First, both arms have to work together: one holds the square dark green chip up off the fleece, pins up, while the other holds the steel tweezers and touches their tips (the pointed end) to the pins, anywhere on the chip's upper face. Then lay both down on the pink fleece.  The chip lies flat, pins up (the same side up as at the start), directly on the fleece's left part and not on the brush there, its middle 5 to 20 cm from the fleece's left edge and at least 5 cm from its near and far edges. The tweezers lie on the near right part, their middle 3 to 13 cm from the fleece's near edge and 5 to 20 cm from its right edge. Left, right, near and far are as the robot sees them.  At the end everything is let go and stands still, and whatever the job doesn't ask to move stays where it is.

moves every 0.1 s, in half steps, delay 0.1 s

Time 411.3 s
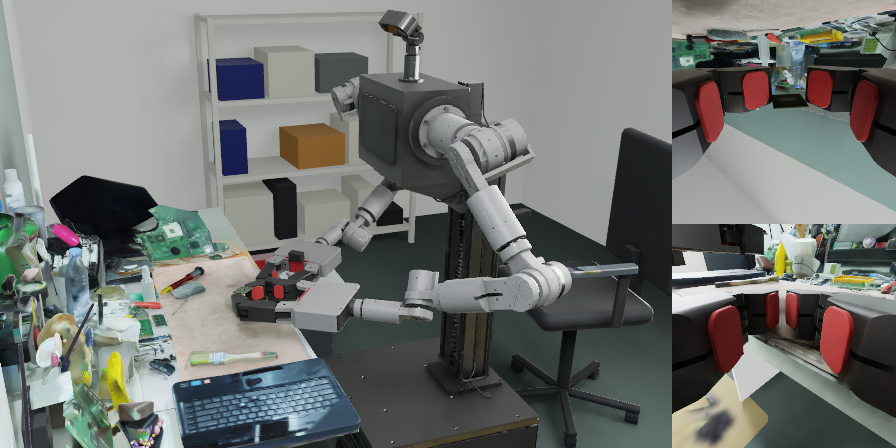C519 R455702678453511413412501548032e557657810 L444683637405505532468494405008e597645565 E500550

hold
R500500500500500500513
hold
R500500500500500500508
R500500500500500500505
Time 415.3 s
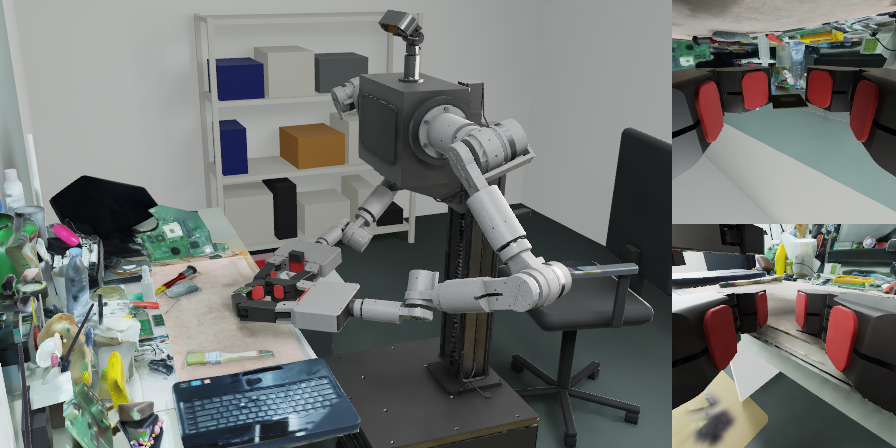C519 R455702678453511413412501548031e557657810 L444683637405505532468494405008e597645565 E500550

R500500500501500498519
hold
R502502501500500500517
hold
R500498500500500500511
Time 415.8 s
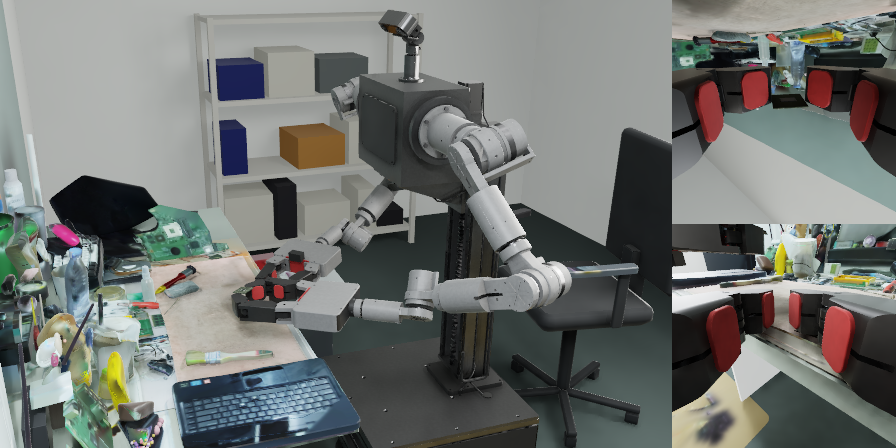C519 R455702677453511413412501548036e557657810 L444683637405505532468494405008e597645565 E500550

hold
R500500500500500500505
R500500500500500500506
hold
R497500501500500500513
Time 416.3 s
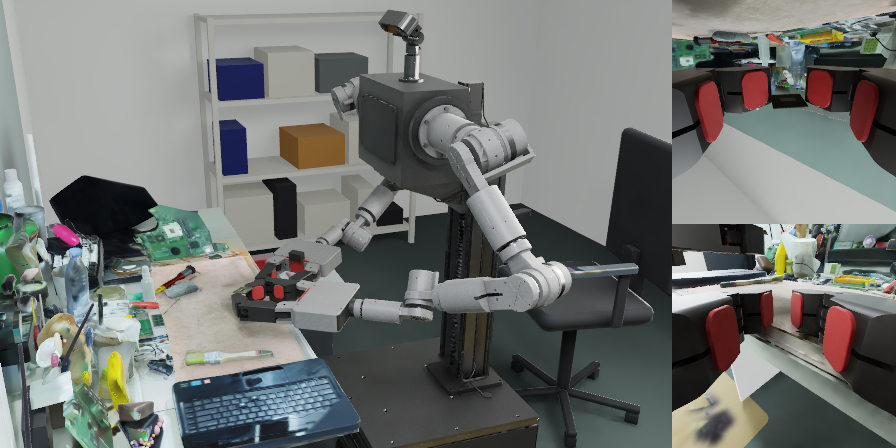C519 R455702678453511413412501548039e557657810 L444683637405505532468494405008e597645565 E500550

hold
R500500500500500500516
hold
R501500498500500500513
hold
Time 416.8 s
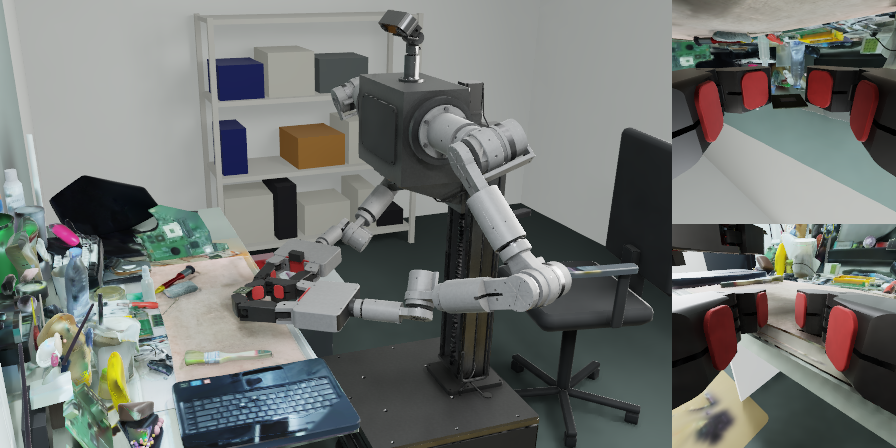C519 R455702678453511413412501548039e557657810 L444683637405505532468494405008e597645565 E500550

R500500500500500500507
hold
hold
R500500500500500500516
hold
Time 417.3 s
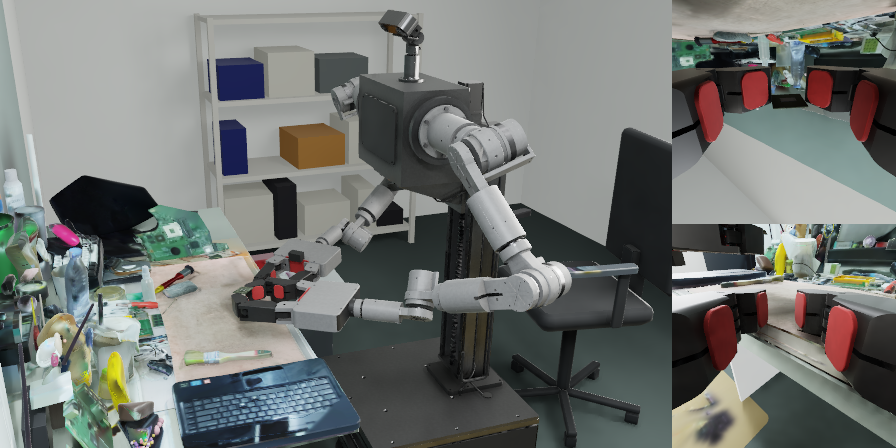C519 R455702678453511413412501548031e557657810 L444683637405505532468494405007e597645565 E500550

R500500500500500500516
hold
R500500500500500500513
hold
R500500500500500500505
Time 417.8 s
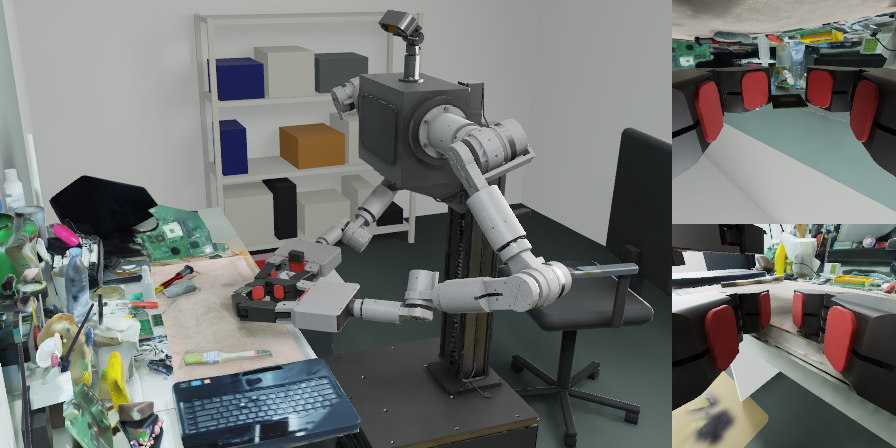C519 R455702678453511413412501548040e557657810 L444683637405505532468494405007e597645565 E500550

R500500500500500500506
hold
R500502500500500500519
hold
R500500500500500500517
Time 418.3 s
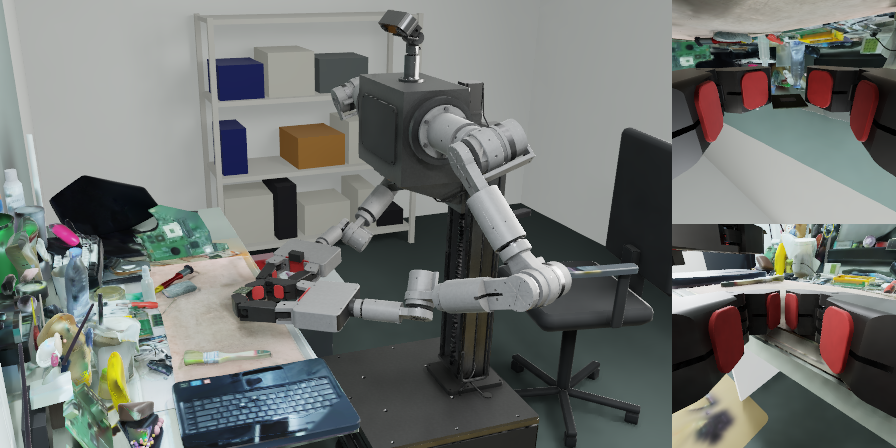C519 R455702678453511413412501548030e557657810 L444683637405505532468494405007e597645565 E500550

hold
R500500500500500500511
hold
R500500500500500500506
hold
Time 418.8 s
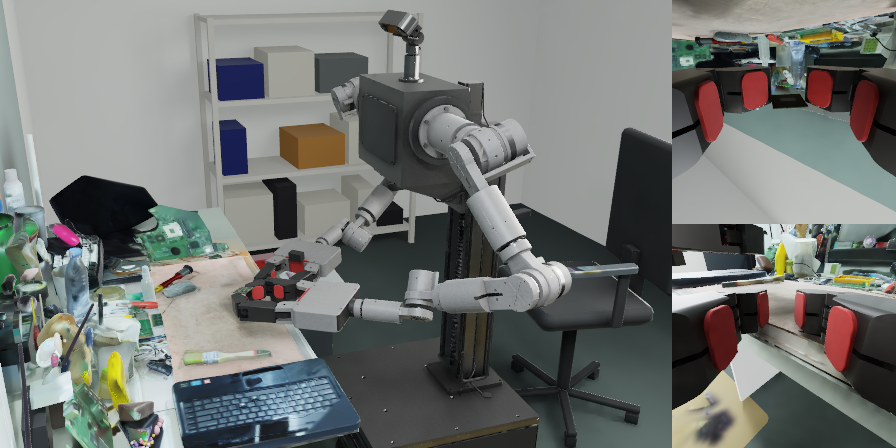C519 R455702677453511413412501548043e557657810 L444683637405505532468494405007e597645565 E500550

hold
R500500500500500500517
hold
R500500500500500500514
hold
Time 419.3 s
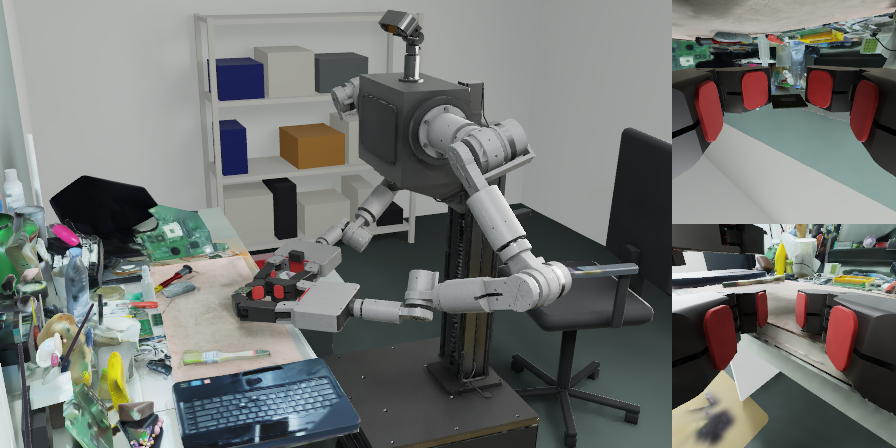C519 R455702678453511413412501548036e557657810 L444683637405505532468494405007e597645565 E500550

R500500500500500500513
hold
R500498500500500500508
R500500500500500500505
hold
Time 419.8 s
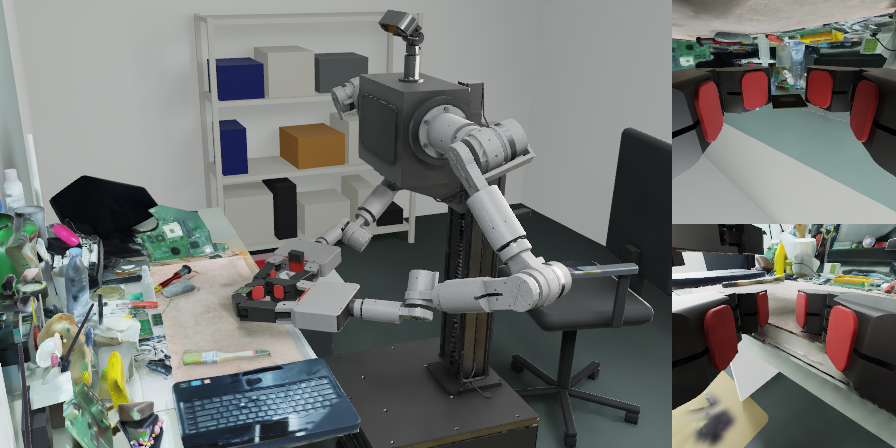C519 R455702678452511413412501548032e557657810 L444683637405505532468494405007e597645565 E500550

R502500501500500500522
hold
R500502500500500500515
hold
R500500500500500500511
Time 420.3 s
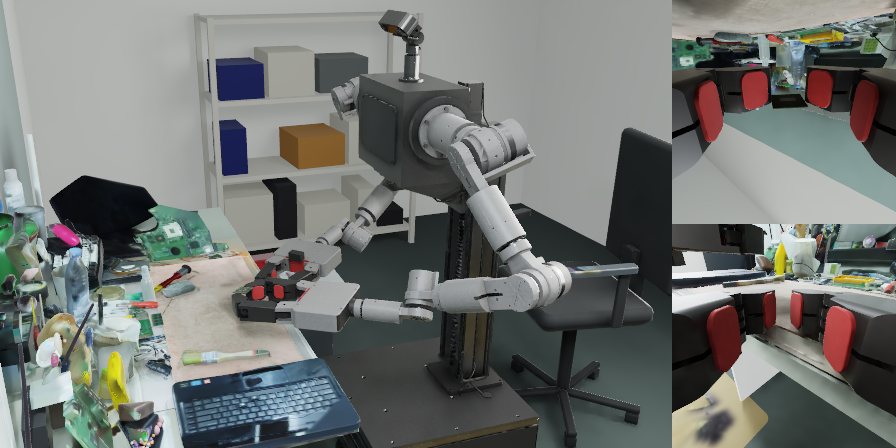C519 R455702678453511413412501548037e557657811 L444683637405505532468494405007e597645565 E500550

hold
R500480500500500500507
R500460500500502500505
R500452500500500500529
R503448499500500500540
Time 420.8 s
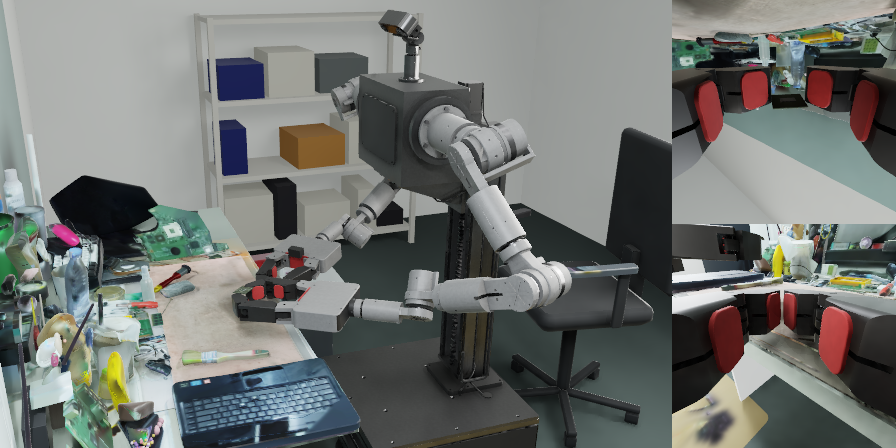C519 R455698678452512413413502549040e558656812 L444683637405505532468494405007e597645565 E500550

R502458501502500501540
R503468499500500500540
R500484500500500500519
R500496500500500500515e494502513
R502500501500500500511e493502508
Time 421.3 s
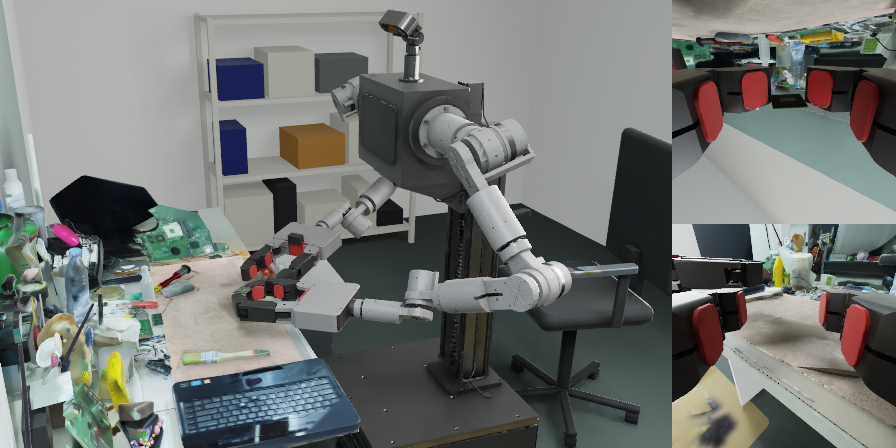C519 R455689678452512413413502549103e558656817 L444683637405505532468494405007e597645565 E500550

hold
hold
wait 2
R488504498502494501500
R477510499503490499500
R473512500504488499500
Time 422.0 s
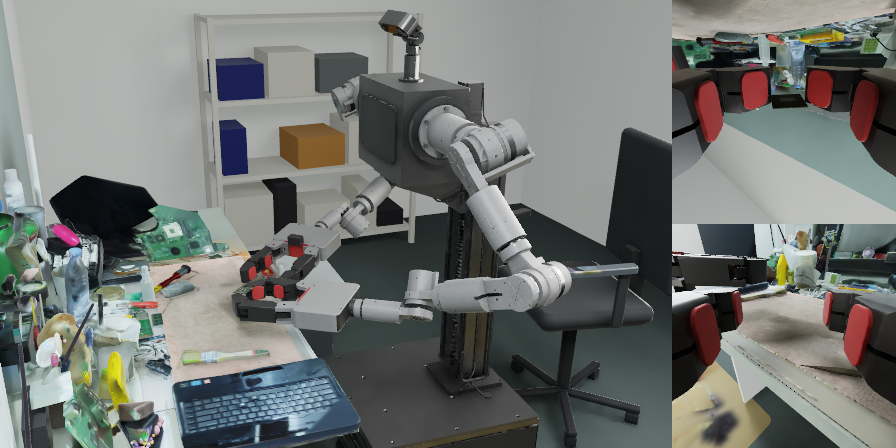C519 R454690678454513412411502546106e553657821 L444683637405505532468494405007e597645565 E500550

R475512500504490501500
R475512498504490501500
R473512500503488499500
R470512501503488499500
R475510500503490499500
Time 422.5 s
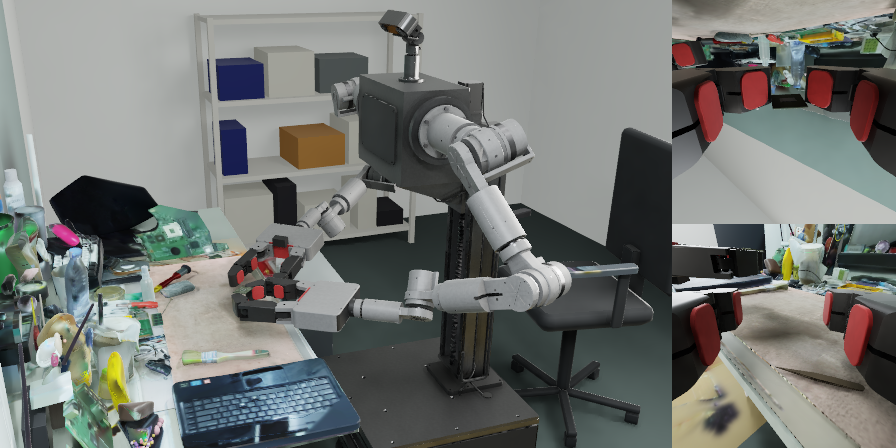C519 R447693678463516408407501537106e533662829 L444683637405505532468494405007e597645565 E500550

R485506499
R488506498502494501500
R485508499502492501500
R482506498502492501500
R481506500503494499500
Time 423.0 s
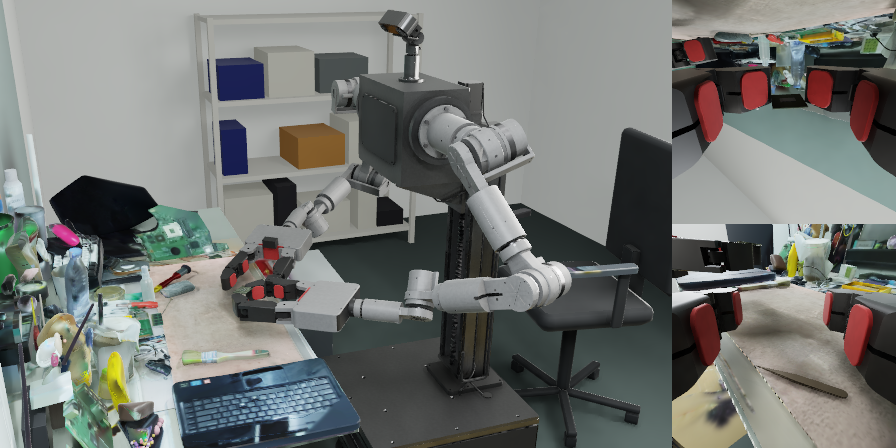C519 R442695677470517406405501531106e521662832 L444683637405505532468494405007e597645565 E500550

R485506499503494499500
R487506500502494501500
R490504499
R492504499500496500500
R492504499
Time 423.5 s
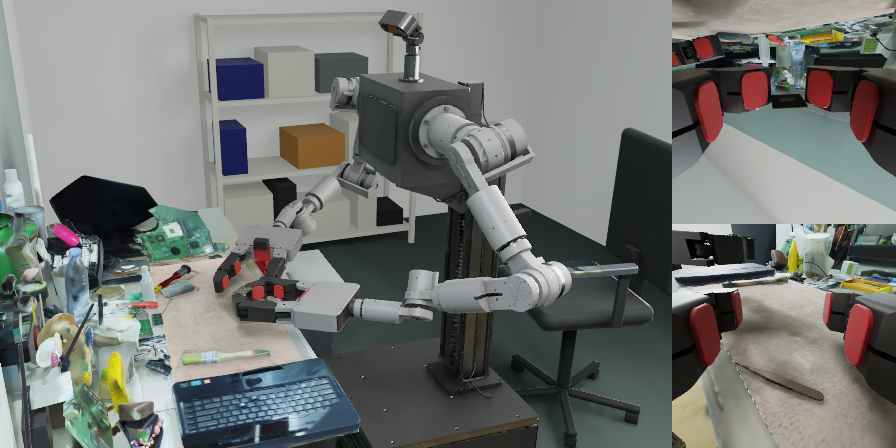C519 R439696677474519405404501527106e512661833 L444683637405505532468494405007e597645565 E500550

R490502499500496500500
R492502499503496499500
R492504499
R494504500500496500500
R496502501
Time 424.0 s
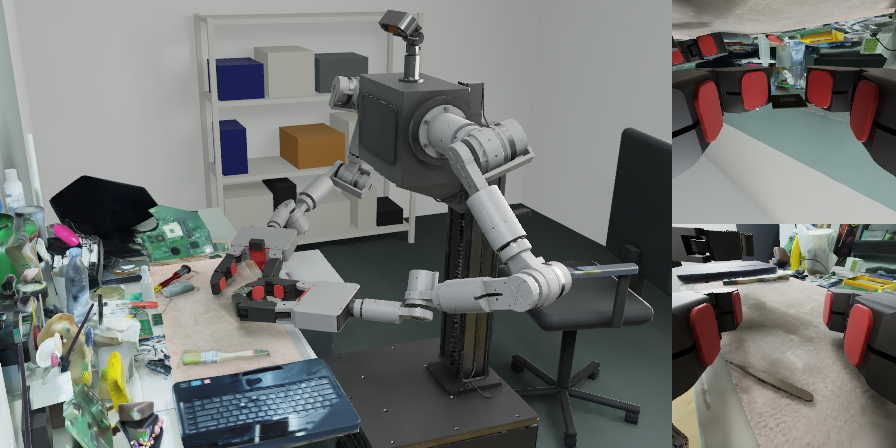C519 R437697677477520405403501524106e507660833 L444683637405505532468494405007e597645565 E500550

R496500501
R496502499502498501500
R496500499
R494502500
R496502499500498500500
